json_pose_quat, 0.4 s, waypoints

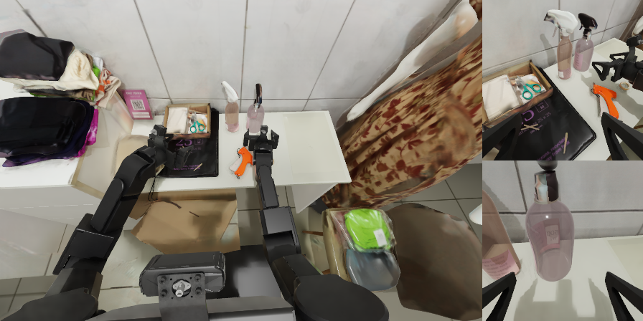R 612 -187 93, 97 -6 -24, -7 -100 -2, 98. L 478 114 236, 73 -53 -43, -58 -81 1, 85. Camera 108 -59 816, 45 -5 -89, -5 -100 2
{"right": {"position": [0.612, -0.187, 0.093], "rotation": [0.014, 0.787, -0.034, 0.616], "gripper": 0.098}, "left": {"position": [0.478, 0.114, 0.236], "rotation": [0.168, 0.804, -0.257, 0.509], "gripper": 0.085}}

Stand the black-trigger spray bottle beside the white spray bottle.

{"right": {"position": [0.591, -0.216, 0.146], "rotation": [0.023, 0.775, -0.029, 0.631], "gripper": 0.100}}
